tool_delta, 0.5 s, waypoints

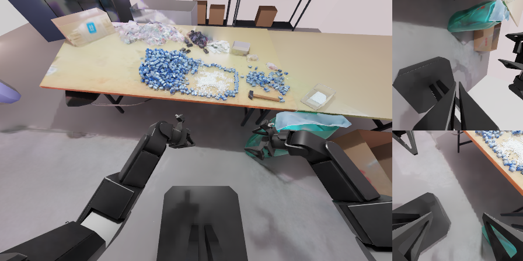R 239 472 219, -60 70 39, 55 1 84, 99. L -21 485 208, 68 74 0, 73 -67 -15, 5. Base. Camera 601, -1 87 50, 100 1 0

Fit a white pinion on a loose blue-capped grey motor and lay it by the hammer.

R500501500499501501500 L500499501500500500499 B524495513
